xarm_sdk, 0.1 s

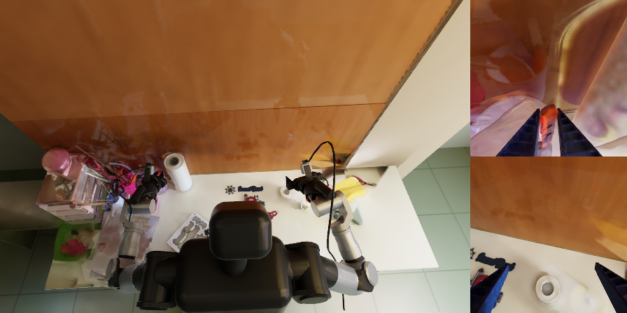R 448 -316 249, 80 21 -56, 26 -96 1, 103. L 546 371 154, 88 -11 -46, -12 -99 1, 23. Camera -114 -16 1353, 52 -1 -85, -4 -100 -2
right.set_servo_cartesian([447.6, -315.8, 249.2, 179.2, -56.2, 15.9])
right.set_gripper_position(850)
left.set_servo_cartesian([545.9, 370.7, 154.0, 179.0, -62.7, -6.1])
left.set_gripper_position(186)

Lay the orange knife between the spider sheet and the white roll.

left.set_servo_cartesian([546.7, 371.9, 206.1, 179.4, -63.1, -6.4])
left.set_gripper_position(0)
